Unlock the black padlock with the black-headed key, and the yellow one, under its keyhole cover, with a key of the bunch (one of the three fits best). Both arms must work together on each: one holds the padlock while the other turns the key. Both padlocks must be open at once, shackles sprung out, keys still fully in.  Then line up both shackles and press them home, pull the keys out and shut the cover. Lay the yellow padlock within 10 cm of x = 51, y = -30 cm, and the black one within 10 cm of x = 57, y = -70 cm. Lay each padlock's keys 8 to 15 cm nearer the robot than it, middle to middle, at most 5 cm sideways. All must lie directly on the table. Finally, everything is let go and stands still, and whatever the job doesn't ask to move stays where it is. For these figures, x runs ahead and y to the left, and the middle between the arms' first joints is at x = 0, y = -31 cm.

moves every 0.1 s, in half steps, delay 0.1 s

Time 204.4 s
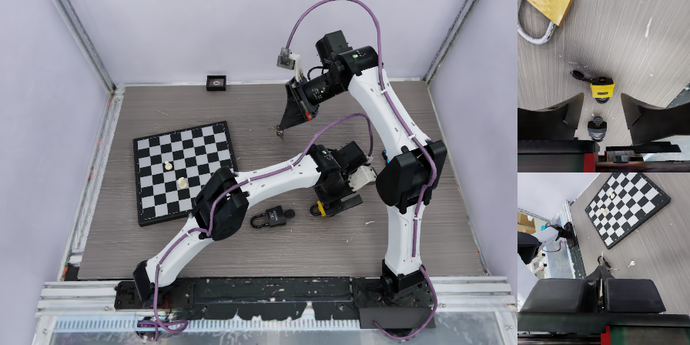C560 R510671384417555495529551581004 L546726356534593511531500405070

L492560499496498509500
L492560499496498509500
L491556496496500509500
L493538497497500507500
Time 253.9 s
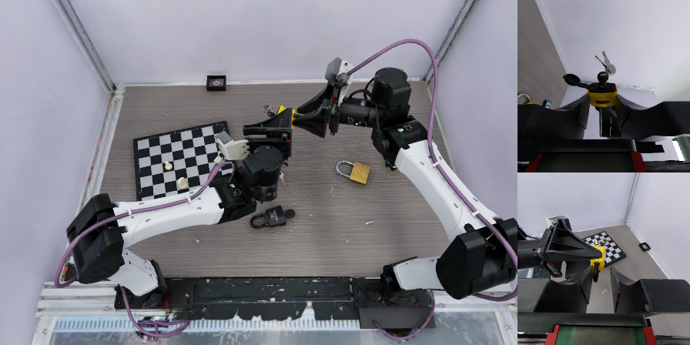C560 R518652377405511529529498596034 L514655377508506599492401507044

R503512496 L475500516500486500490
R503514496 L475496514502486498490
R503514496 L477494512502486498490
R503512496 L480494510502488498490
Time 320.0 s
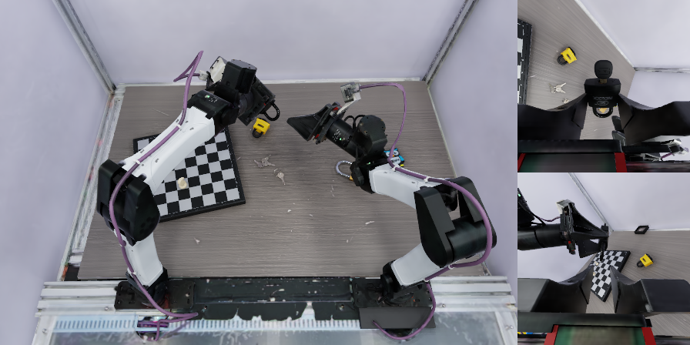C560 R519674392423493564547561564035 L499677406524561576571436529053

R505554440469474500500 L464552463505564560490
R506556438469474500500 L463552456506570562490
R506556438467474500500 L464544452508576565490
R506552436467472500500 L465538449512582565490
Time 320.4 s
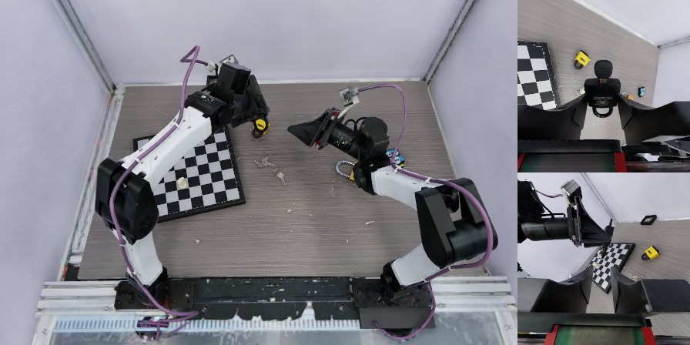C560 R519677388419496558543564564035 L495684404527566570590456507053

R506548436467474500500 L468532443514588568490
R508546436465474500500 L469528439518596568490
R508548434465474500500 L470520435520600569490
R508546434465474502500 L476514432524608568490
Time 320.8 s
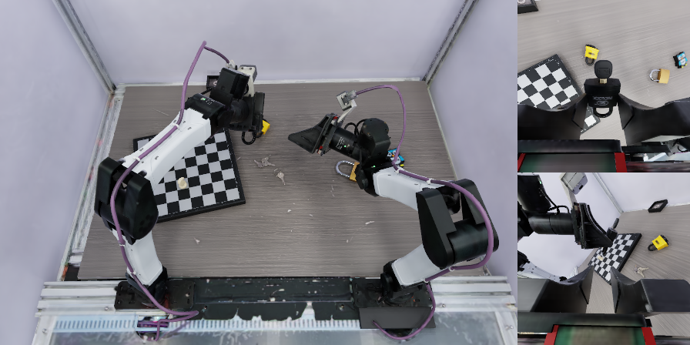C560 R519680384414500551538568563035 L491690399532572561594487467053

R508546434463474501500 L482510432526614566490
R509544432463474501500 L491508431530624567490
R509540432463474501500 L502510427530630567490
R511538433463476501500 L515510421532638565490
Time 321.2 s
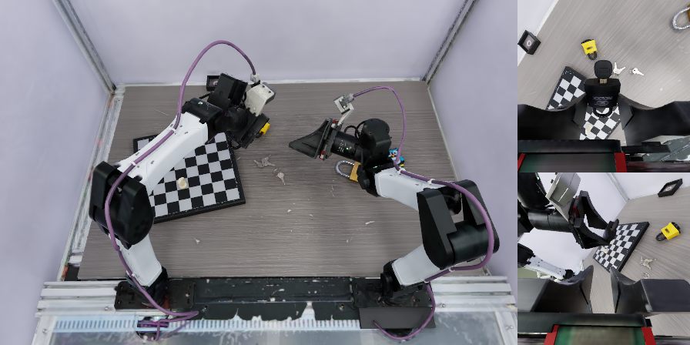C560 R519683379410504544533573560035 L488692394537577552565519426053

R511536431463476501500 L522510419535644562490
R509536432463476501500 L528508418536646556490
R506534434463476501500 L530504416537646550490
R490534447467480502500 L528502426531622539490
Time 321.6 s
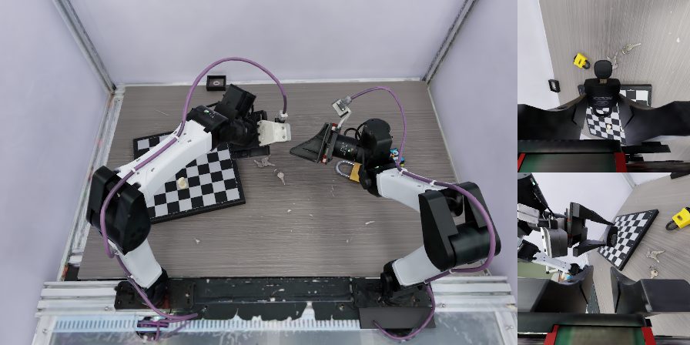C560 R519684375407507536528577558035 L492694387543582538499543410053

R476532457469482502500 L523502435525598527490
R461532468473486503500 L512502447513564517490
R453532477475488501500 L504504458504540509490
R464522485481492503500 L499504463499522504490
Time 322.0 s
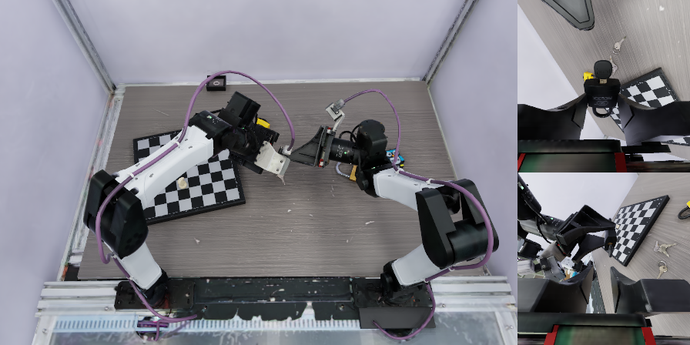C560 R515687372405509530525581553035 L496693382546583530456551426053

R479508492485496501500 L497502463496514501490
R495500493489498502500 L497504463494510501490
R500502492489498502500 L497504463494508501490
R500506488487496502500 L498504467494506499490
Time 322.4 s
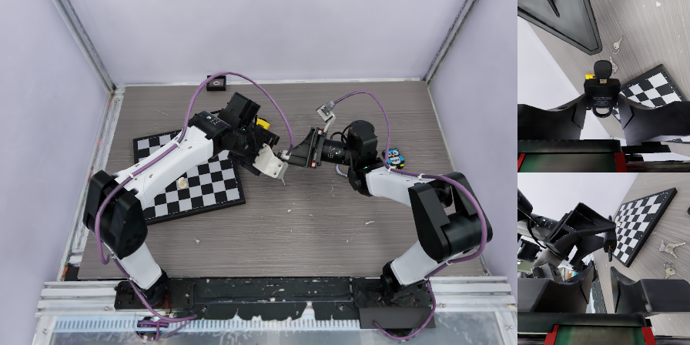C560 R511688372405510529525582552035 L496694381547584528451551429053

R501508486487496502500 L498502477494504499490
R501508486487496502500 L500502490
R501508486487496502500 L500504498
R500508488490496500500 L500504502
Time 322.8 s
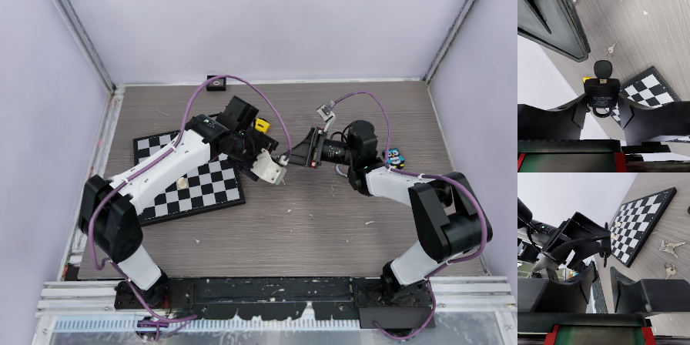C560 R511688372405510530524583550035 L496693377548584525449550430053

R500508488494496501500 L499502504
R500510488496496499500 L499502504
R500510490
R501510492
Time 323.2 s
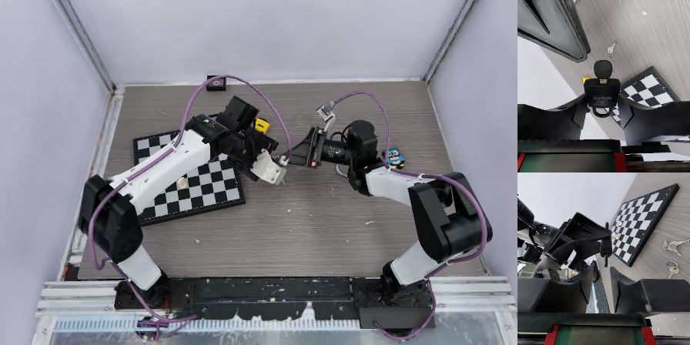C560 R511688372405510529523584549035 L496693377548584525449549430053

R501510492
R501510494
R501508496
R500504498
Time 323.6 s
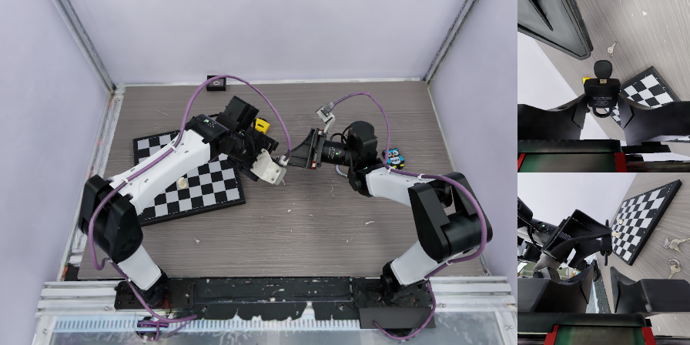C560 R511689371405510528523585548035 L496693377548584525449549430053

hold
hold
hold
hold
hold
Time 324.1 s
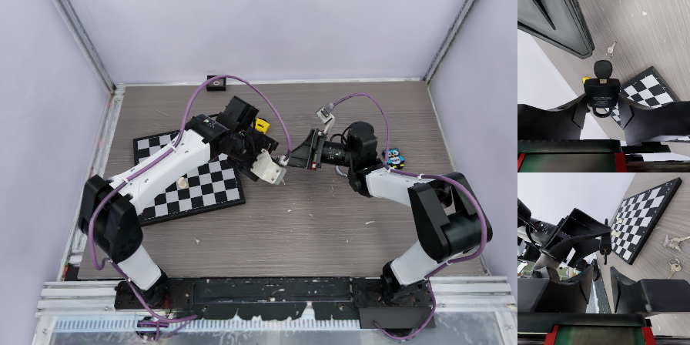C560 R511689371404511528523585547035 L496693377548584525449549430053

R497504504
R495508505498500500500
R493512507
R492512509
R488504512
R483498513
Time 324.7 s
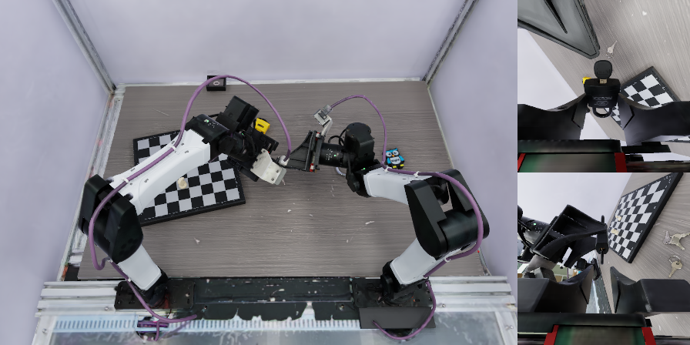C560 R511692371404512526524586545035 L496694377548584524449549430053

R476492518506504501500
R473488523508506501500
R472482527507506503500
R473476534509508504500
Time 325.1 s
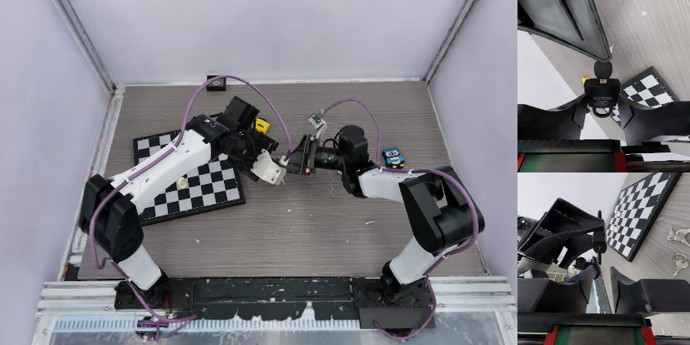C560 R508695369404515524524587543035 L496694377548585524449549429053

R481470535511508506500
R488468532511508506500
R492468529511506506466
R493468527509506506466
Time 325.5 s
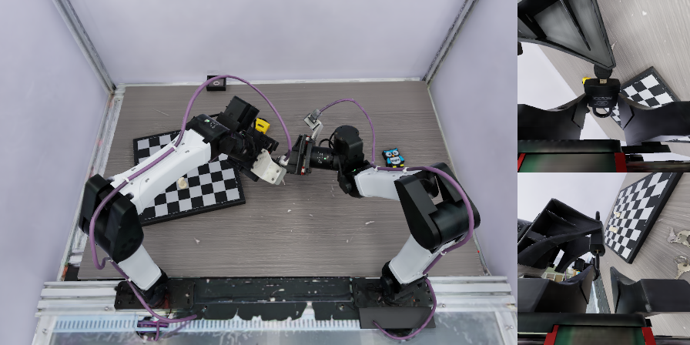C560 R505696370404515525525587543022 L496694377548584524449549430053

R493468527509506506478
R497474528507508503500
R497476528507508503500
R497478524507506503500
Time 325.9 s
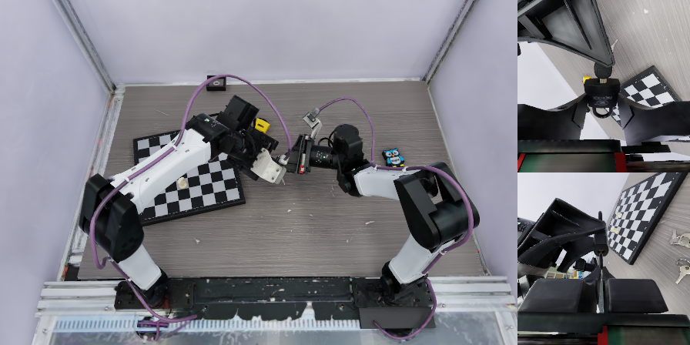C560 R505694370404514524523586545005 L496693378547584525449550430053

R498480520507506503496 L501504494
R501482518506506503496 L504504491
R501484515506506503496 L504506491
R501484515506506503496 L504506489
